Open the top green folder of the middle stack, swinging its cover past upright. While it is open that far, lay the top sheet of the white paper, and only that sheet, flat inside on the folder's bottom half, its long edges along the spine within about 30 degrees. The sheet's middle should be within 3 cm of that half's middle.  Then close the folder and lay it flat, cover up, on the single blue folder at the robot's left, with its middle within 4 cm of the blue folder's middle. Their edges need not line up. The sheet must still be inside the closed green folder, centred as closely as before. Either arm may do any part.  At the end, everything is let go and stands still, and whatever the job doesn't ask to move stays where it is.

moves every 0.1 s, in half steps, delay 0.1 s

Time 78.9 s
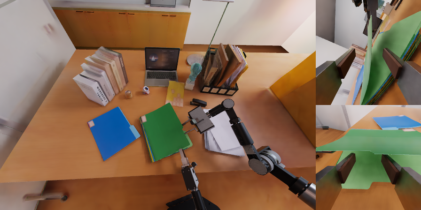C557 R547662309421552467461500592045e640651262 L544663282476496597540591514047e507691151 E500532

L496500507
L496498507
L498498508
L498498508
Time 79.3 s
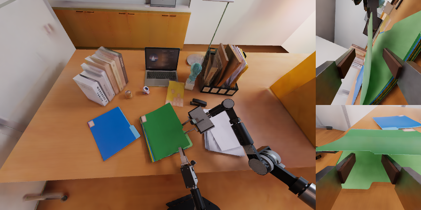C557 R547662309421552467461500592045e640651262 L544663284476496597540591513047e508690152 E500532

L498500508
L498500508
L496500505
L496498505
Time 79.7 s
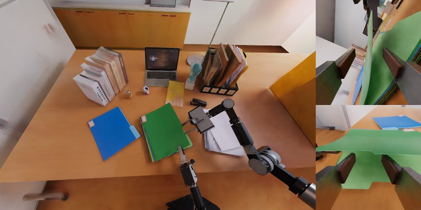C557 R547662309421552467461500592045e640651262 L543663285476496597540591513047e508690153 E500532

L498498506
L499500504
L499500504
L499500504
